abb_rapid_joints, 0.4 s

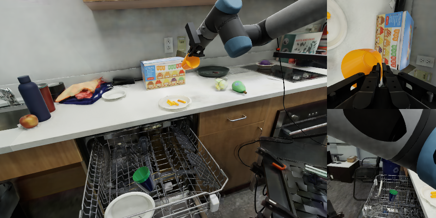R joints -216 -73 98 -168 -95 -86, 664 -342 248, 59 -53 -61, 45 -41 80, 4. Camera 444 457 366, 39 -80 -45, -91 -41 -7
MoveAbsJ [-215.9,-72.5,97.7,-167.7,-95.0,-86.3], vmax, fine, tool0;
g_MoveTo 3.5;

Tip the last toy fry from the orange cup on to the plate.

MoveAbsJ [-215.9,-72.5,97.3,-166.9,-95.0,-86.3], vmax, fine, tool0;
g_MoveTo 0.0;
